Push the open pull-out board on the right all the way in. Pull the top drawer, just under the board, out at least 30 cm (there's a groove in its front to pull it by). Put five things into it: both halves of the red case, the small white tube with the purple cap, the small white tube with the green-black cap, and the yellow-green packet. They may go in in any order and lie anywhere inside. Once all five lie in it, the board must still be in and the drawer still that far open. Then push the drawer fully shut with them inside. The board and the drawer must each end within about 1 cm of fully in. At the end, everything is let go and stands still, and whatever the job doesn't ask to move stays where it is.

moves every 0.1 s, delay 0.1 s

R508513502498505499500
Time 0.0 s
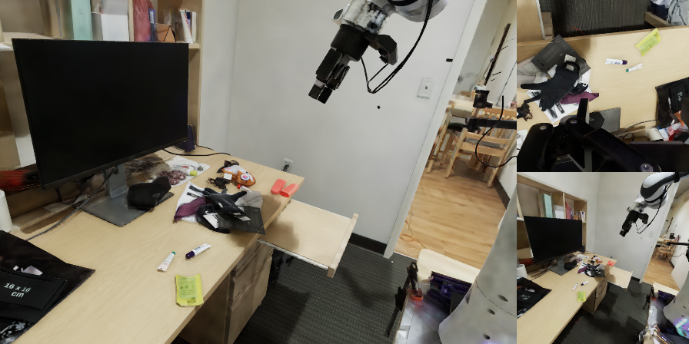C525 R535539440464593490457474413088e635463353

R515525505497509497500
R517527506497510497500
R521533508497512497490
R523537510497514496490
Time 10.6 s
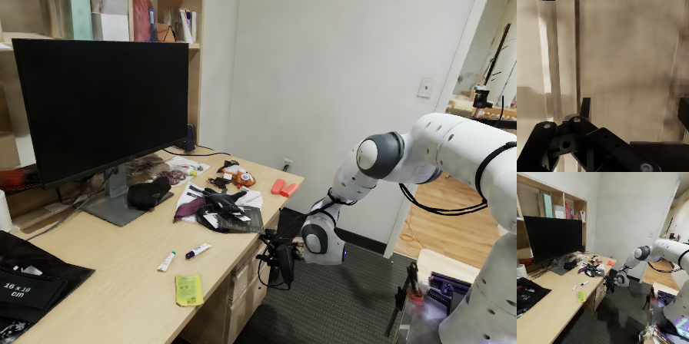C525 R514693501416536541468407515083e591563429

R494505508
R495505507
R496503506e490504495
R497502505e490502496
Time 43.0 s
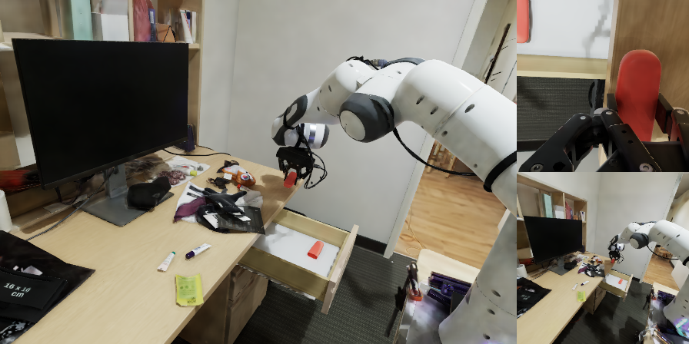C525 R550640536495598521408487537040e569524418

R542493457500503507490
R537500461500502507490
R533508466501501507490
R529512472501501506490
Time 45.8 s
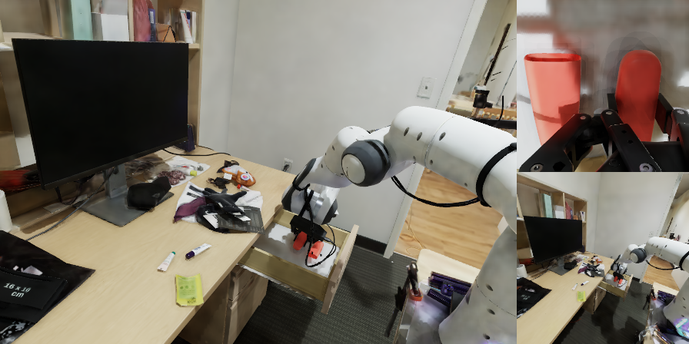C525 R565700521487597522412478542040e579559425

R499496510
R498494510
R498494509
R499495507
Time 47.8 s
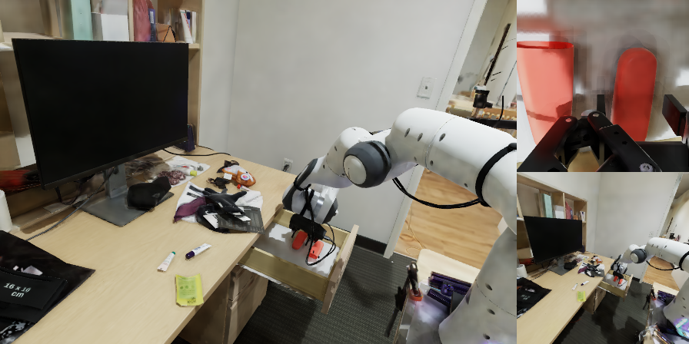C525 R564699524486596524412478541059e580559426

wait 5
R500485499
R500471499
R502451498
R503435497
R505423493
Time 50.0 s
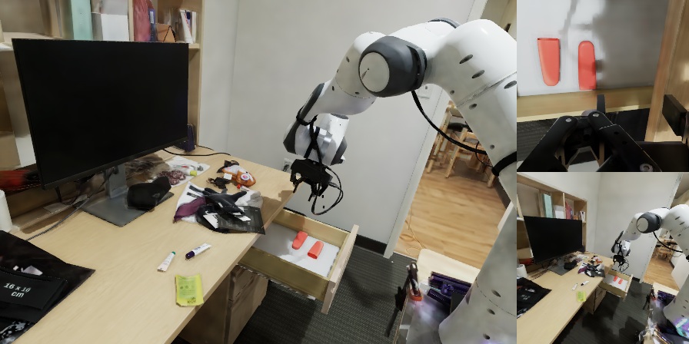C525 R553640510488597522412479543059e570505409

R475489462495504498500
R474488463496504498500
R472487464496504499500
R472487464496504499500
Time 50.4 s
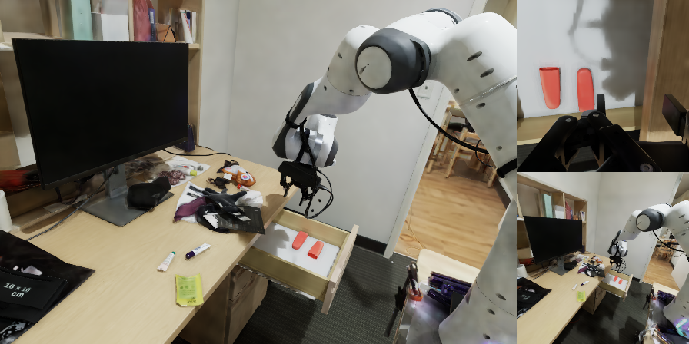C525 R543640499490598519413482546059e565502402

R472487464496504499500
R472487465496504498500
R472487465496503498500
R471487465496503498500
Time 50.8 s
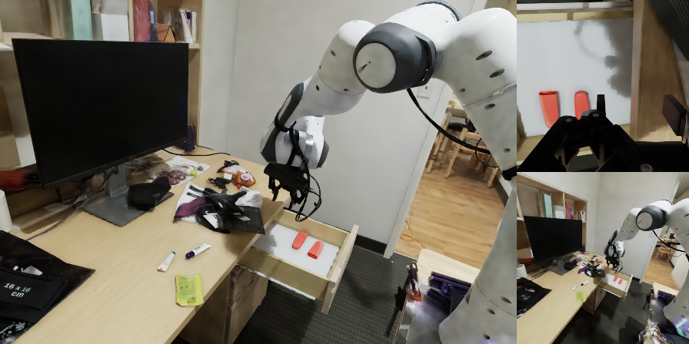C525 R532639489492598517414484548059e560500394

R471487465496504499500
R472487466496504499500
R472487467496504499500
R471487467496504498500
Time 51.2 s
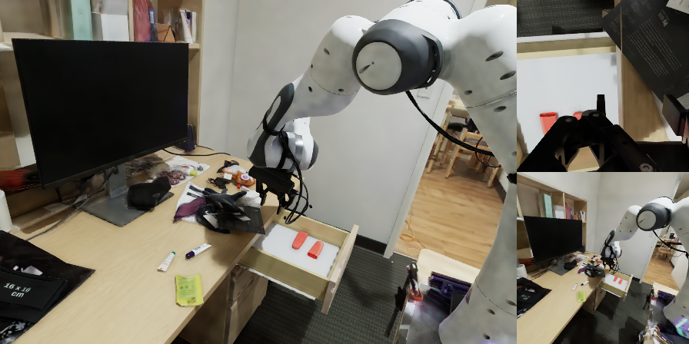C525 R522638479493599514414486550059e557499387

R471487468496504498500
R470487467496504498500
R469487468496504499500
R469487469496504499500
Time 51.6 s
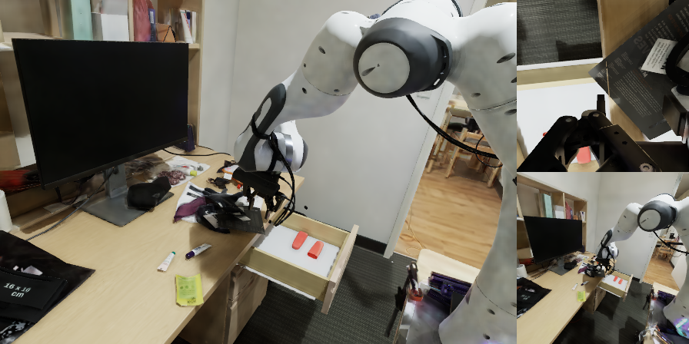C525 R512637468494599511415489552059e554499380

R468487470496504499500
R467487471496504498500
R466487472497504498500
R465487473497504498500
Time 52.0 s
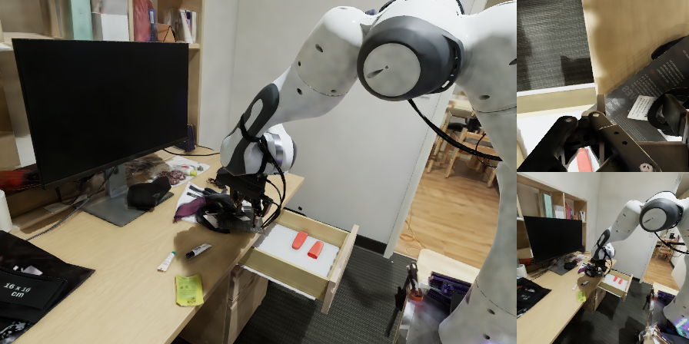C525 R502636457496600508417492555059e552498374

R465488473497504498500
R465489474497504498500
R465490475498504498500
R464491475498503497500
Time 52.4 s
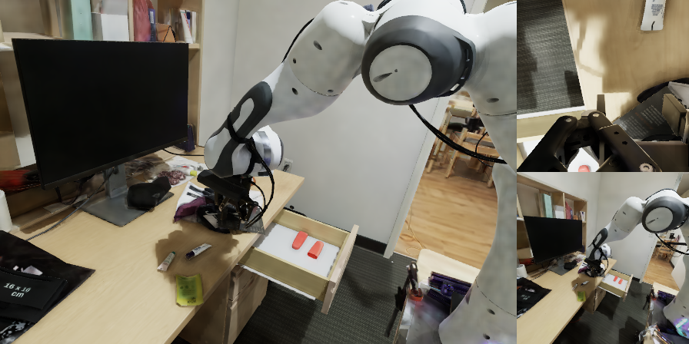C525 R492634447496600504418494557059e551498369

R465492476498503497500
R464494476498503497500
R464496477498504497500
R466498480499504497495
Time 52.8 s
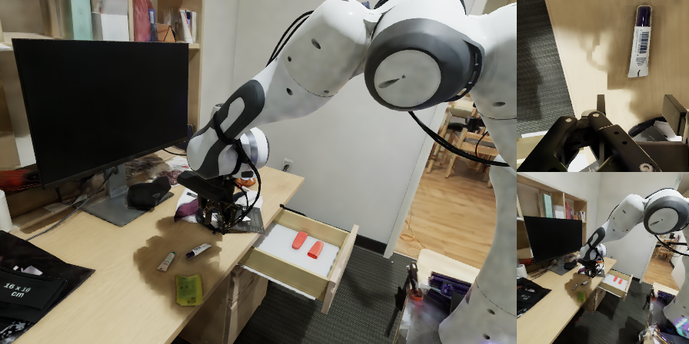C525 R482633437497600501419497559059e549500365

R473499487500503497500
R480506493500502497500
R486511497500502497500e491516503
R489514500500502498500
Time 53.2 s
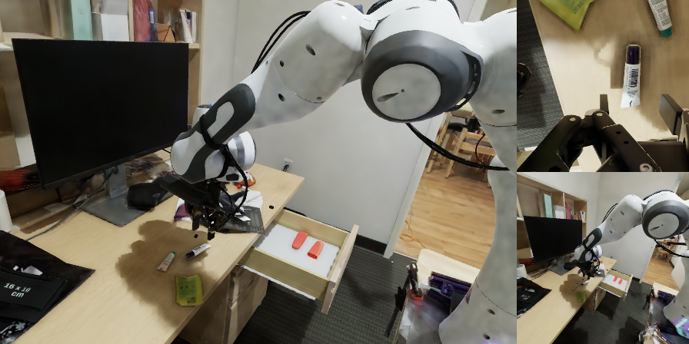C525 R476634431498600501420498560053e547502363

R490514500
R490512501
R489509503
R488508503
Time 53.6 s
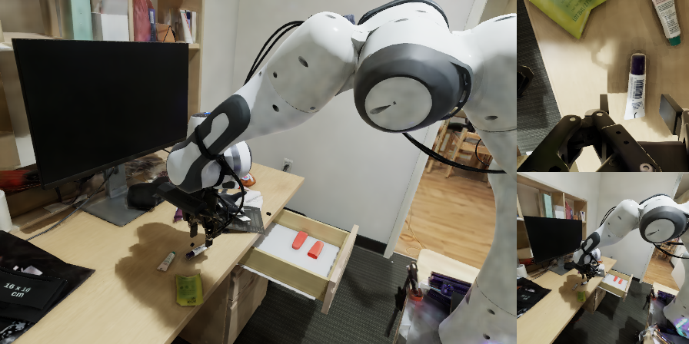C525 R475639430500600500420500560053e546505363

R488507503
R488507503
R488506504
R489503504
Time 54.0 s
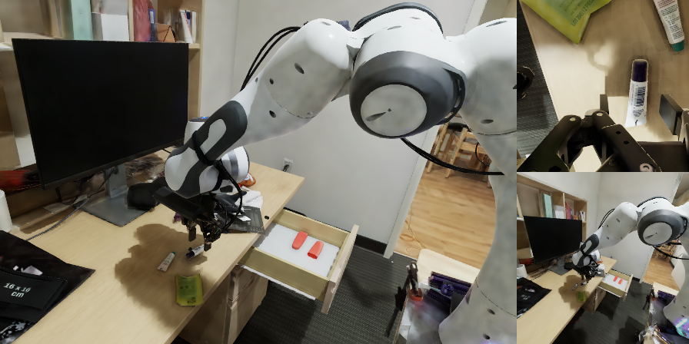C525 R474641429501600500420501560053e545507363

R490501505
R490500505
R490499505
R490499505
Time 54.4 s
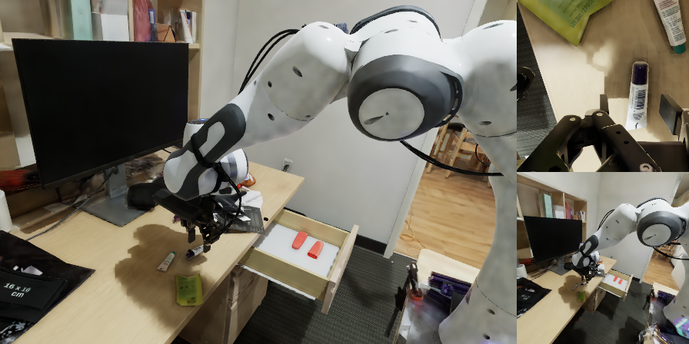C525 R474642429501600500420500560053e544508364

R492499505
R495500504
R498501502
hold
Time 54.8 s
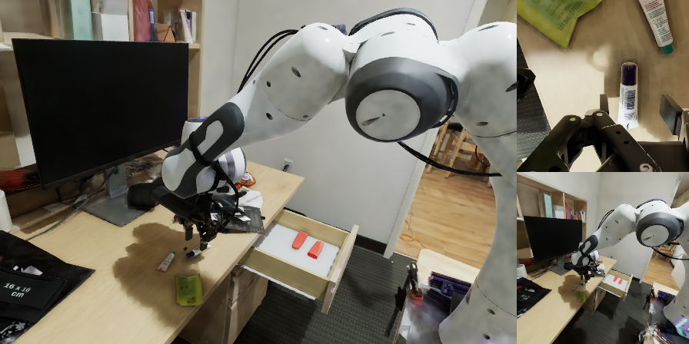C525 R472641430499600500421499561053e544509364

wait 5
R500502500
R500505501500499499500
R500506501
R500509502500498499500
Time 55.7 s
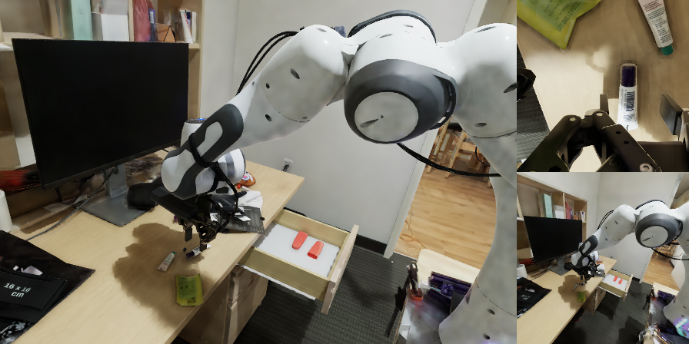C525 R472642430500600500421499561053e544509365

R499510502500497499500
R499510503500497500500
R499510503500496500500
R499510504500496500500
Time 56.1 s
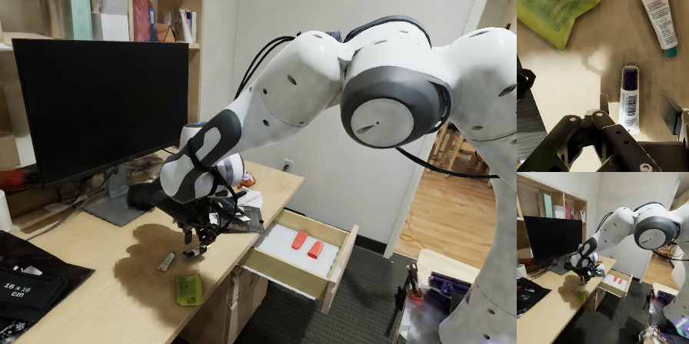C525 R472645430500600500421500561053e543511365

R499507503500496500500
R499507503500496500500
R499507503500497501500
R499507503500497501500
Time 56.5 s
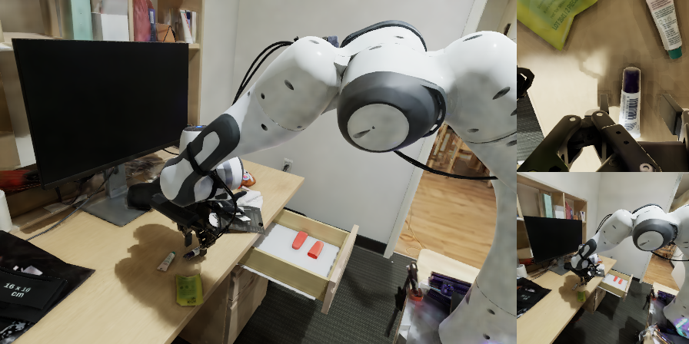C525 R472647430501600500420500560053e543513366

R499508502
R499508502
R499509502
R498509502
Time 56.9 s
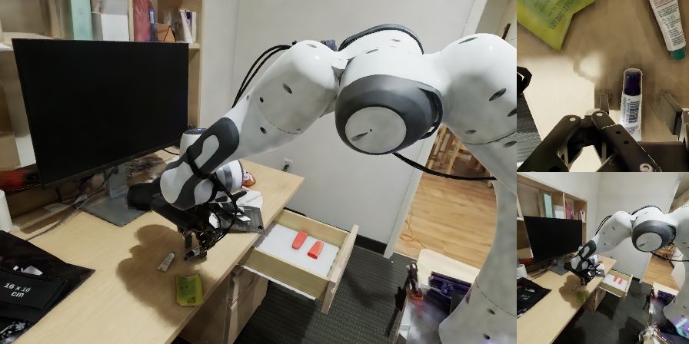C525 R472649430501600500420500560053e542514366

R498509502
R498509502
R500500500500500500500
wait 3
R501500500500500500460
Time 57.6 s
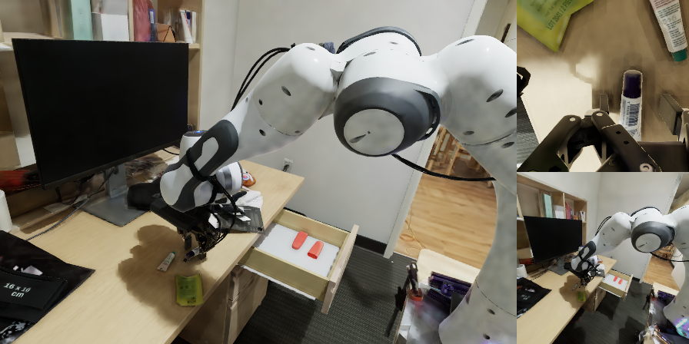C525 R472650431500600500420500560053e542514366

R501500500500500500460
R501501500500500500460
R502502500500500499460
R503503500500500499470
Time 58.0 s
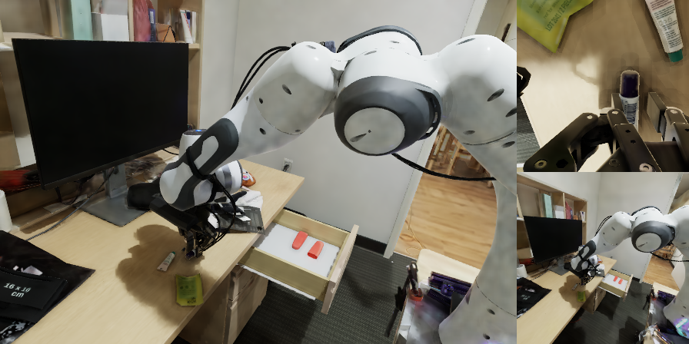C525 R471649431500600500420500560021e542514366

R503504499500500499480
R503504499500500499483
R503504499500500499483
R503504499500500499483
R503503499
R503503499
R503503499
R503503499
R503504499
R503504499
R503503499
R503503499
R503504499
R503504499
R503503499
R503503499
R504489499
R505474499500499499490
R513456506499498499490
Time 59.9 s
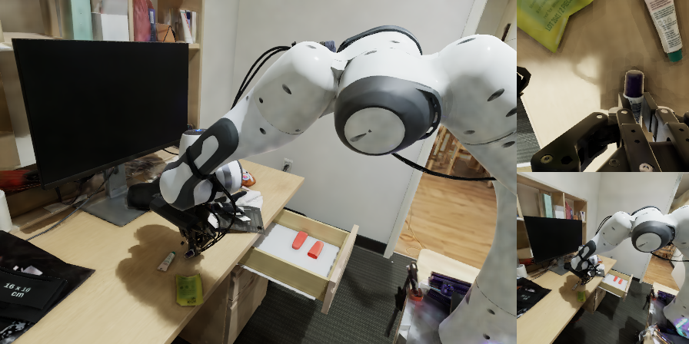C525 R471648431500600501420499559017e543513366

R521438511498497498490
R532443517497497498490
R540454520495496497490
R544469520495495497490
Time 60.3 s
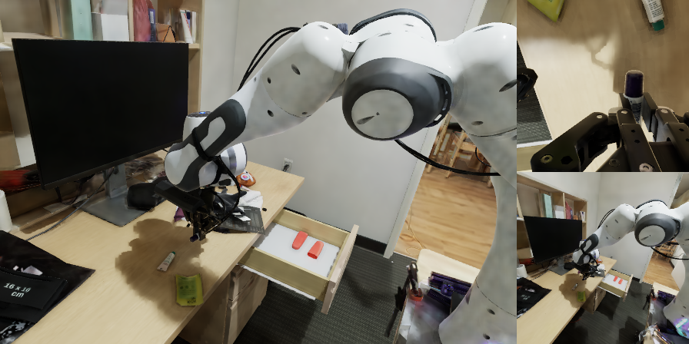C525 R475636438501600502419500559017e545507368

R545482522495495497490
R544489523495495497490
R542491523495495496490
R541491524495495497490
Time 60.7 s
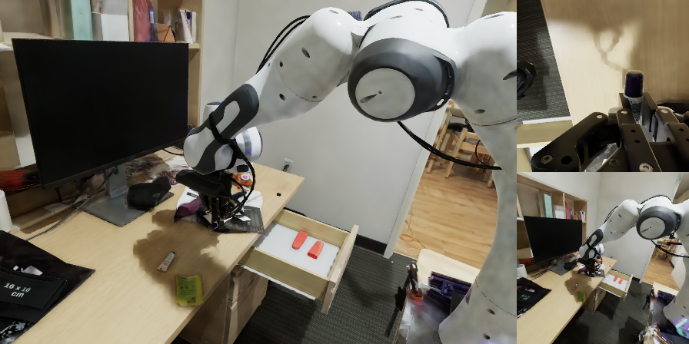C525 R488635448505600500418504557017e548504372

R540490524495495497490
R540490524495495497490
R541490522495495497490
R542491521495495498490
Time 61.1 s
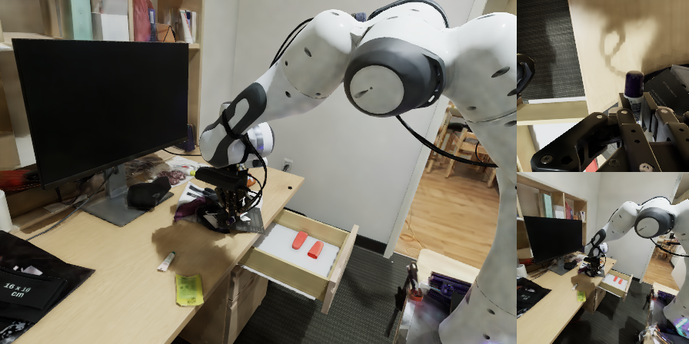C525 R499635458508600498416508554017e550504377

R542491519496495498490
R544492517496496498490
R545492514496496498490
R546492513495496498490
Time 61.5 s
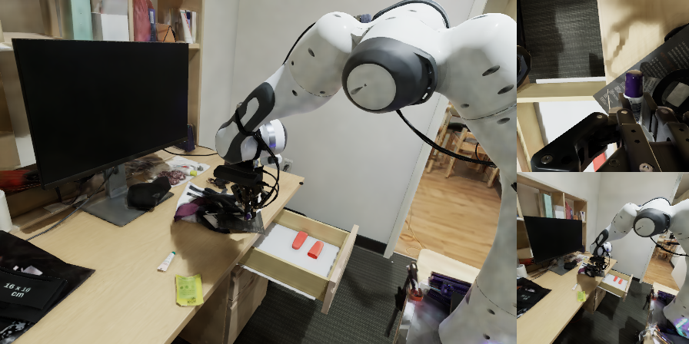C525 R511636466511599497416511553017e552503382

R547491510496496498490
R548491508496496499490
R547490506496496499490
R547491504496496500490
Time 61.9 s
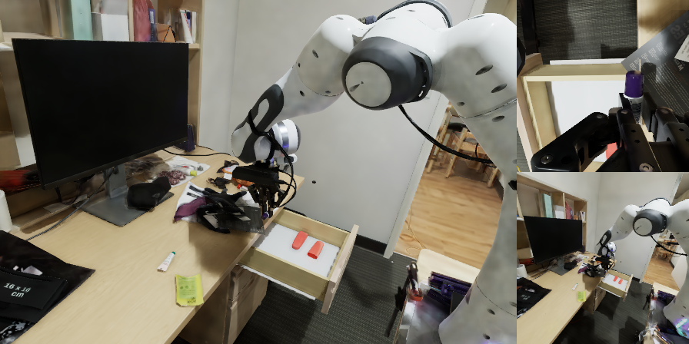C525 R525638471515599494415515551017e554503386

R548491504497496500490
R548491503498496501490
R548491503498496501490
R548491503498496501490
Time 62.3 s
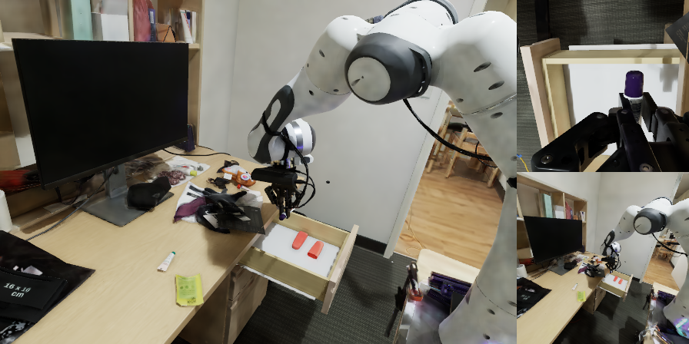C525 R540639474517598492415519549017e556501389

R547491503499496501490
R547493504499496501490
R547495503499496501490
R546496503499496501490
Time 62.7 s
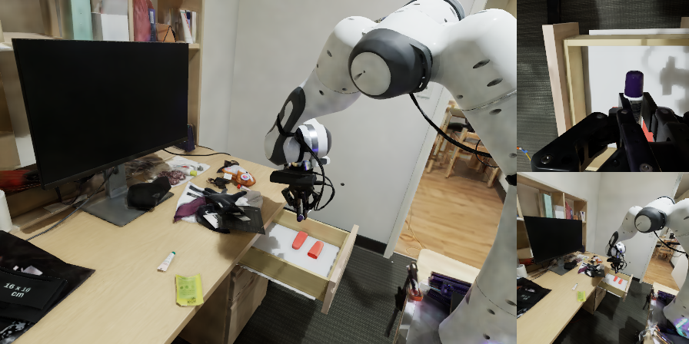C525 R555641476519598491415521548017e559500392

R543503504499496502490
R539510504499497502490
R536516504500497502490
R526528503500497502490
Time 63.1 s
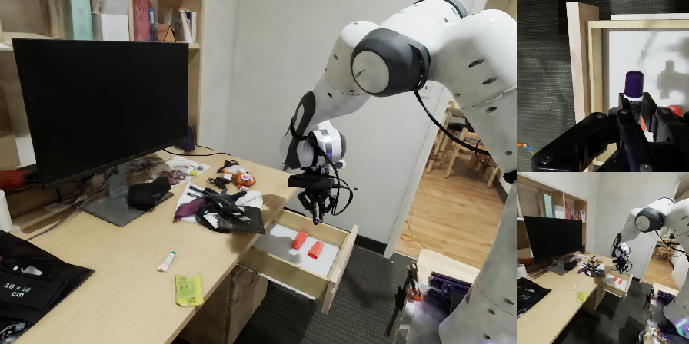C525 R568644478520597490414522546017e561501397

R517537502500497502490
R510543502500498502490
R504546504501498502490
R499548507501498502490
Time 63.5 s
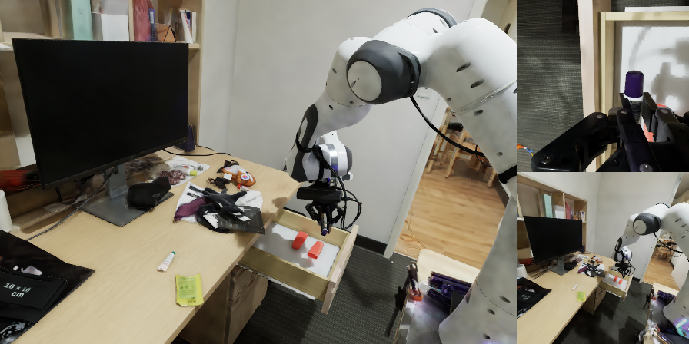C525 R574656476521597489414523545017e561507402

R496548509501498503490
R495548510501498503490
R495548511502498503490
R496548511502499503490
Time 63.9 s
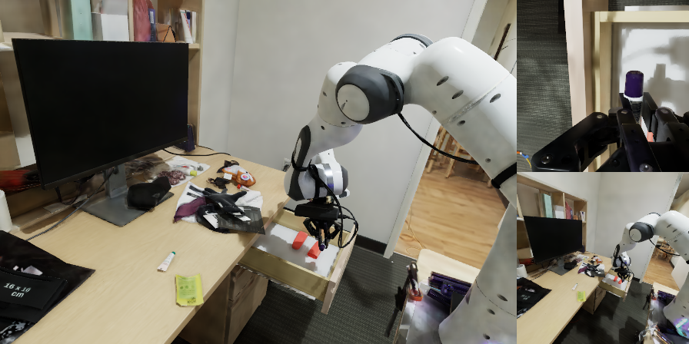C525 R575671476521597489414523545017e560518407

R496548511501499503490
R496547511501498502490
R495543512501498502490
R494533512502499503490
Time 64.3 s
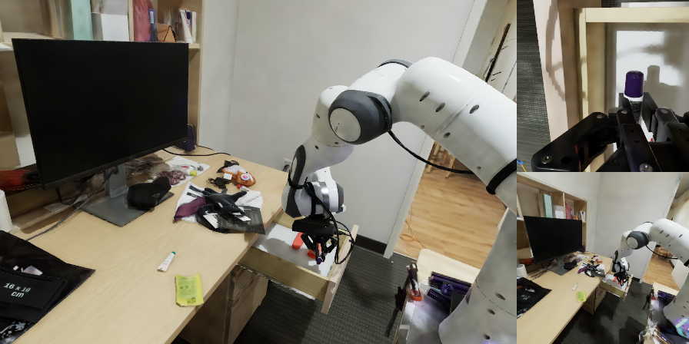C525 R575685475521597489414524544017e560529411

R494528512502499503490
R494522511502499503490
R494518511502499503490
R494515510502500503490
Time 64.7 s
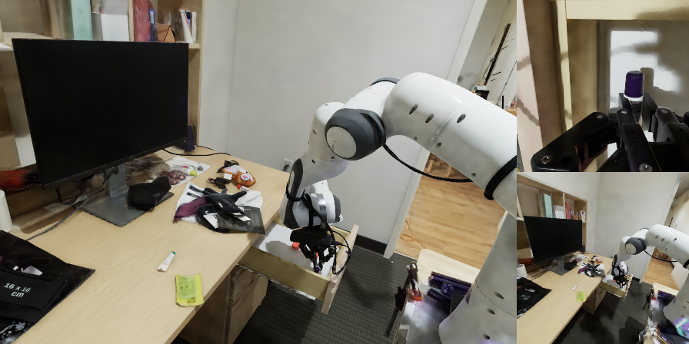C525 R575693476521597489413524544017e560537412

R495512510502500503490
R495510509
R495509509
R495509509
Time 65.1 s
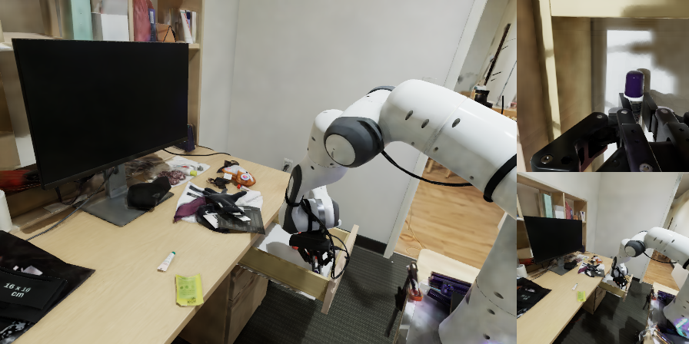C525 R575697476521597489413523544017e560541413

R495509508
R495506508
R496503508
R496500508
